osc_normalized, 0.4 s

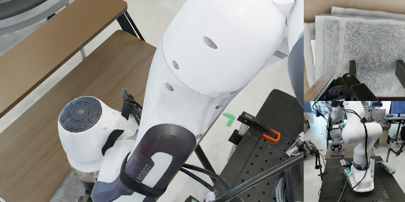R 536 225 34, 0 0 -100, -19 98 0, 55. Camera 256 414 849, 34 -47 -81, -81 -59 0

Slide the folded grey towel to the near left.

[0.012, -0.086, 0.478, -0.004, 0.000, 0.000, -1.00]
